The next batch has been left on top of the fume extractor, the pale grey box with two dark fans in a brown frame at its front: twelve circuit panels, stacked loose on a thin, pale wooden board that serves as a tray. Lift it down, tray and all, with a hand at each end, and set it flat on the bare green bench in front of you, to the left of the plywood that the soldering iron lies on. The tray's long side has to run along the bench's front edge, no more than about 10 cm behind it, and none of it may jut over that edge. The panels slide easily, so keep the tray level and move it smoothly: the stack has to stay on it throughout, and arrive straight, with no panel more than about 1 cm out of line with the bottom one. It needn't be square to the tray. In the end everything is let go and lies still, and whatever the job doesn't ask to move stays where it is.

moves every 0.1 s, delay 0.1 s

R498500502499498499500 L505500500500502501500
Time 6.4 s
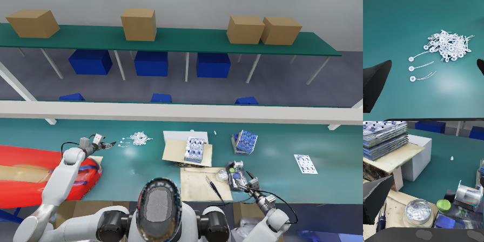C550 R602742348465528589592496538099e569763227 L377745410531558575592501462098e350708263

R497500505499497498500 L510500499499504501500
R493501510497493497500e529480491 L522501498498509502500
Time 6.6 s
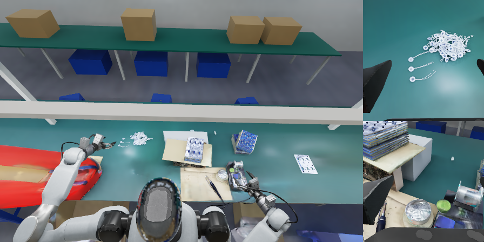C550 R602742348464528589592496538099e570763227 L378745410531558575592501461098e350708264

R490502514496491495500e541471490 L530502498498512504500
R486505519494487493500 L540502498497516505500
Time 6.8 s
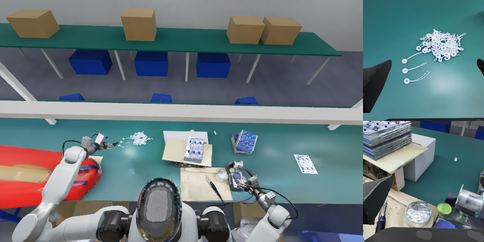C550 R601742351460531586590494544099e577758226 L383745409536560572589502454098e350704266

R483505522494485493500 L547503496496519505500
R482506526493483491500e560460519 L553506496496522506500
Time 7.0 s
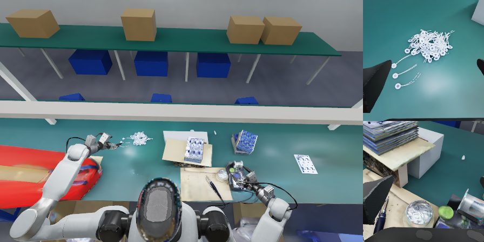C550 R598742355454537581585492552099e587752227 L392745408542562566582505443098e349698270

R481509528493482490500e563450523 L556510496496523507500
R480516528491480490500 L559514495495525508500
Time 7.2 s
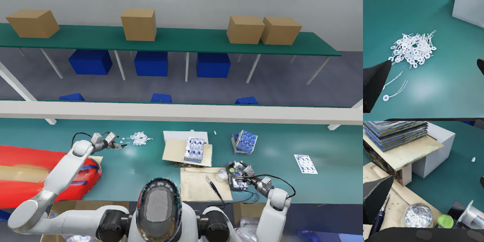C550 R594743361447544573577489563099e599745231 L404745407550566557571507430098e350689277

R480519529491480490500 L561516495495526508500
R480519531491480490500e549441553 L561518495495525508500
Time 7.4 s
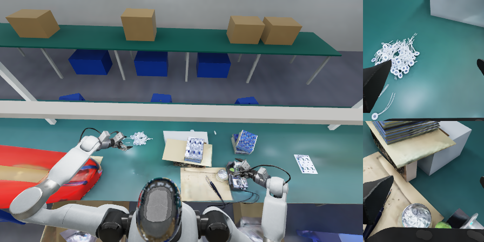C550 R590746367441552562566488574099e612734239 L417748406555570545556508418098e352678287

R479521531491480489500e544429559 L562518496495525507500
R482524529491481489500 L561517496496525507500
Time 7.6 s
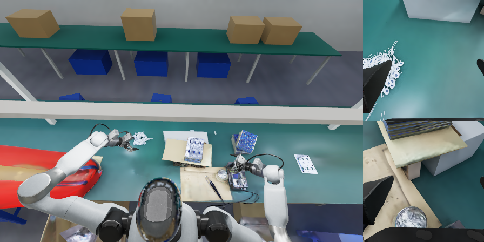C550 R586748374436559550554488584099e622722250 L430751404558575532540508409098e357670298

R484524527491482490500 L558518497496524507500
R488524525492484490500 L552517498496522506500
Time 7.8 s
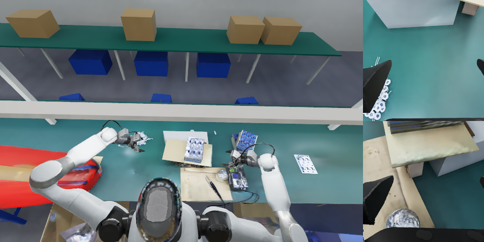C550 R581752381434566537540489591099e628705263 L443755403559578519522507403098e365665310

R491525523492485489500 L548516499497520506500
R494524518493488491500 L539514500498516505500
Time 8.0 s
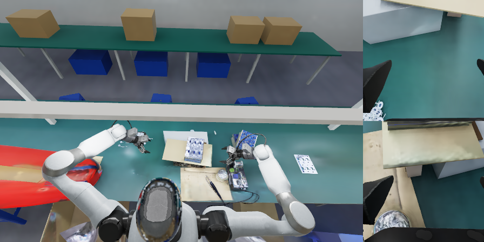C550 R577755386435571526528491595099e629686278 L454758401558581507506505400098e372662321

R495521516494490492500e479466556 L535511500498514504500
R497515511496494495500 L522508501498510503500
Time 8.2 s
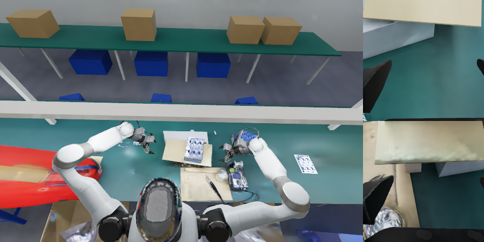C550 R576758389437575519521494598099e627675290 L460760401556583501496504400098e378661327

R496507509498495497500 L515505502499506502500
R500503504 L505502502
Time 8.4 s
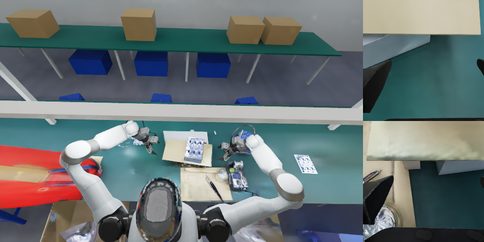C550 R575762392439578512515496599099e623671299 L466763400553584495488502401098e384661333

L502500501
L500500501
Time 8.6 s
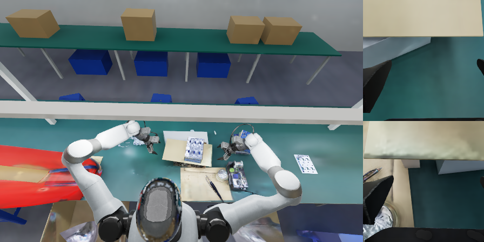C550 R575762393440579511514497599099e622670301 L467763400553585494486502401098e385661334

hold
hold
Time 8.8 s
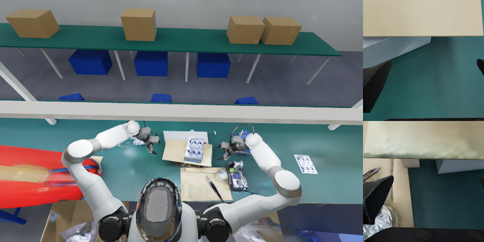C550 R575762393440579511514497599099e622671301 L467763401553585494487502401098e385661334

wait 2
R497504500 L503504499
R495508500 L505508499
R490515499 L510515497
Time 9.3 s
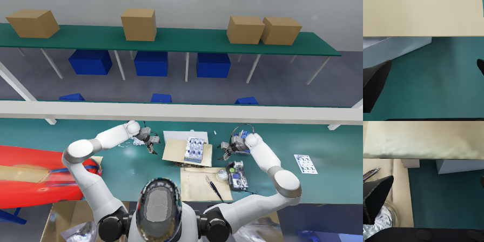C550 R575763393439579511514497599099e622671301 L467763401553585495487502401098e385662334

R487520499 L513519497
R485520498 L515520495
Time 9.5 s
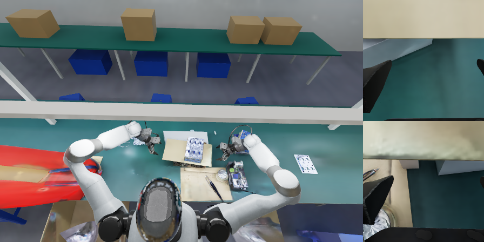C550 R573765393440579511514497599099e622671302 L469766401553585495487502401098e386662335

R485518498 L514518496
R485511499 L514511496
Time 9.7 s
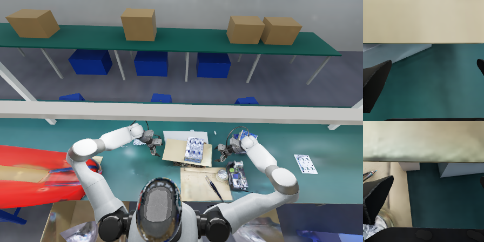C550 R570770393440579511514497599099e621672304 L472771400553585495487502401098e387664337

R486506499 L514506497
R487502501 L513501498
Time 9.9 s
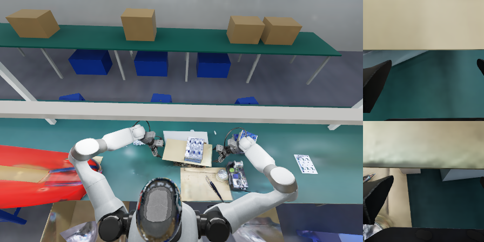C550 R567772393439579511514497599099e621672306 L475773399553585495486502401098e389665339

R488501501 L511501498
R490500501 L509500498
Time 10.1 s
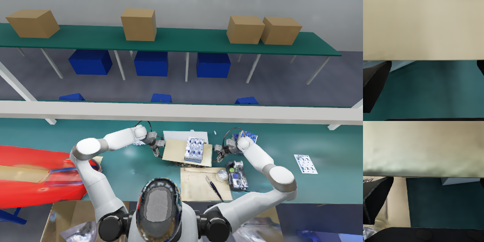C550 R565773393440579511514497599099e621672306 L477773399553585495486502401098e390665339

R489497500 L511498498
R489491500 L511492498
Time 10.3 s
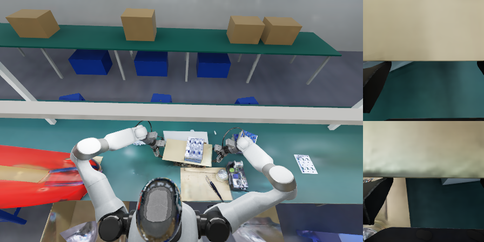C550 R565773393440580511514497599100e620671307 L477774399552585495487502401099e390665340

R489486500 L510486498
R489479500 L511479497
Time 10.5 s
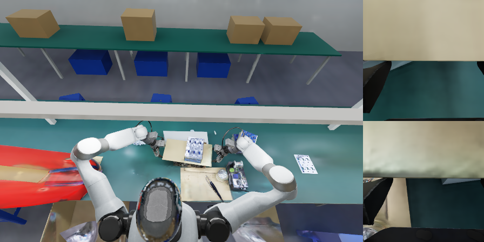C550 R565773393441580511515498599100e620671307 L477773399551586495487501401099e390665340

R490474501 L511474499501502497500
R490472502502499503500e504499490 L511472501501501497500
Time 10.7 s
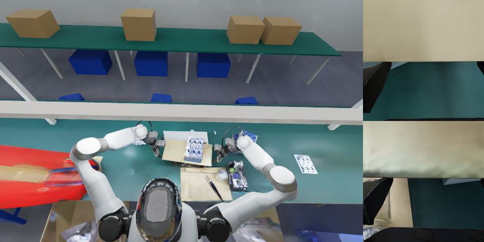C550 R565770393441580510515498599100e621670306 L477771398551586494487501401099e390663339

R490474501502499502500e504500490 L511474500501501498500
R490478502502499502500 L511478500
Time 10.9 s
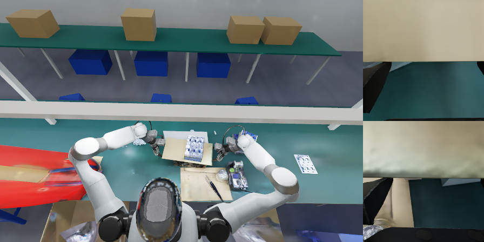C550 R565767393441580510515498599100e621670304 L477767398551586494487501401099e390662338

R489480503502499502500 L510482500501501497500
R489485502502499503500 L511487499501501497500
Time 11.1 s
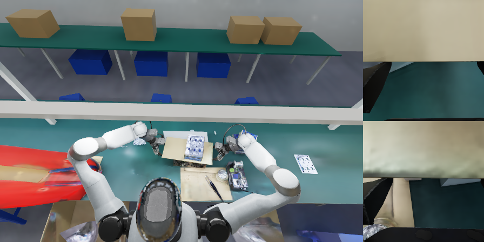C550 R565765393442580511515498599100e622670303 L477765398550586495487502401099e390661337

R490488502502499503500 L511490499501501497500
R490491502501499502500 L511491499
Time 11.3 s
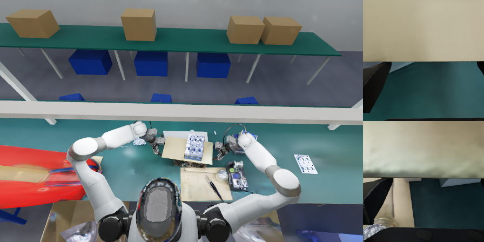C550 R565764393441580511515498599100e622670302 L477764399551586495487502401099e389660337

R490491502 L511491499
R490491502502499502500 L511491499
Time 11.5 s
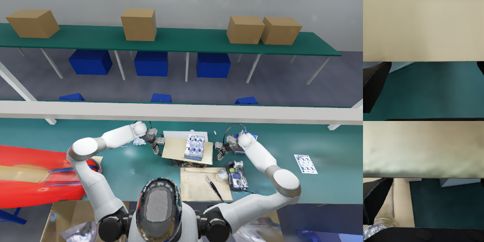C550 R565764393441580511515498599100e622670302 L477764398551586495487502401099e389660337

R490490502502499502500 L511491499
R490490502502499502500 L511491499
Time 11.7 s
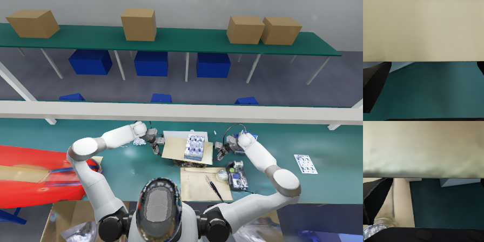C550 R565764393441580511515498599100e622670302 L477764398551586495487502401099e389660337

R490491502501499503500 L511491499
R490491502501499503500 L511491499
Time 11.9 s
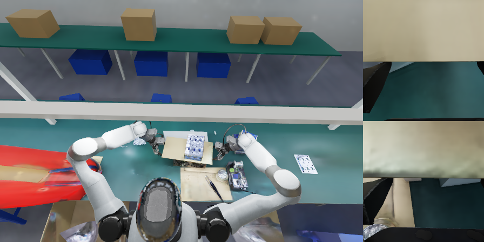C550 R565764393442580511515497599100e622670302 L477764398551586495487502401099e389660337

R490491502501499502500 L511491499
R490490502502499502500 L511491499
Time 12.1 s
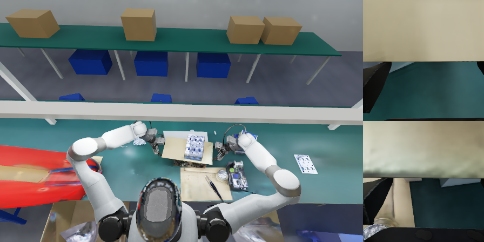C550 R565764393441580511515498599100e622670302 L477764398551586495487502401099e389660337

R490490502502499502500 L511491499
R490491502502499503500 L511491499
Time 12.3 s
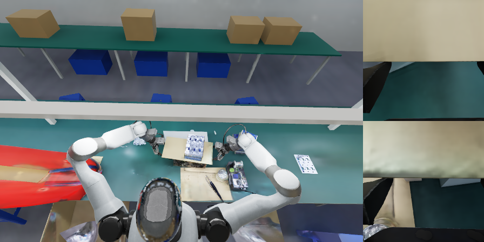C550 R565764393442580511515498599100e622670302 L477764398551586495487502401099e389660337

R490491502501499502500 L511491499
R490491502501499502500 L511491499
R488491500501498502500 L509491496
R486491497502498503500 L507491493
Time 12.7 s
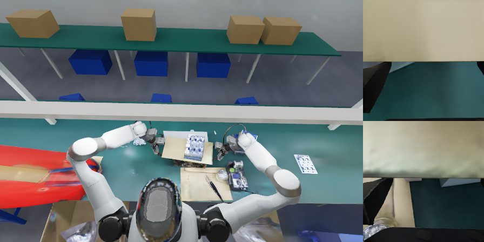C550 R565764393442580511515498599100e622670302 L477764398551586495487502401099e389660337

R481491491502498503500 L502492486501500498500
R476492486501497502500 L498494479
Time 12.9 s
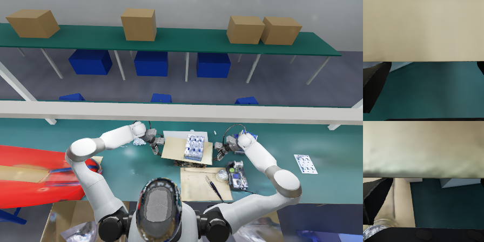C550 R564763392441580511515497599100e622670302 L476763398551586495487502401099e388660336

R470491480501496502500 L492494471500499498500
R468491477501496503500 L490494468
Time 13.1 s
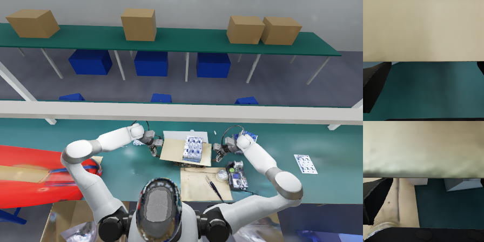C550 R561763389441580510514497599100e623670299 L473763393551586496488502401099e384659332

R464492472501496503500 L486494462500499498500
R461492469501496502500 L484494460500499498500
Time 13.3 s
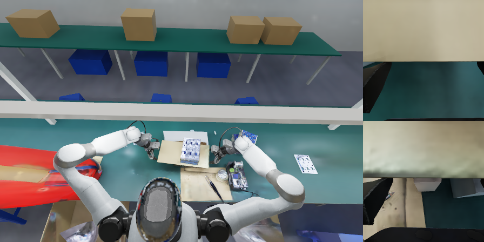C550 R558763386441580510513497599100e624671297 L469763389551586497490502401099e380659328

R458491466501496502500 L481494456500499498500
R457491466501495503500 L479494455500499498500
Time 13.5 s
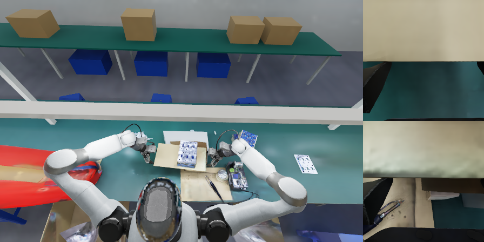C550 R550763379441581509511497599100e625672294 L462763380551586498492502400099e372660318

R454492465501495503500 L478494454500499497500
R454493464501495502500 L477494454500499497500
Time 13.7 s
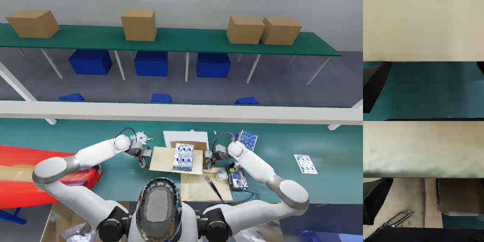C550 R543763373441580508509497600100e626673292 L455763372551586499494502400099e365662308

R453492464501495503500e502505497 L476494455500499498500
R452492465501495503500e501503501 L476494457500499498500
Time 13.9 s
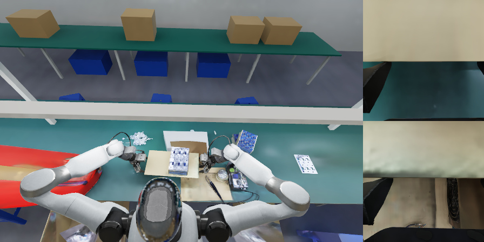C550 R537763369441581507507497600100e626673291 L449763367551586500496502400099e359665299

R452497468501496503500 L475500461
R452503470500496502500 L476506464500499497500
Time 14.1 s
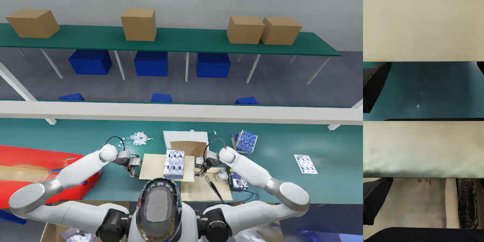C550 R530763363441580506505497600100e626674291 L441763359550586501498503400099e353673287

R454512474500496502500 L478514468500499496500
R457520478501497502500 L481519475501500495500
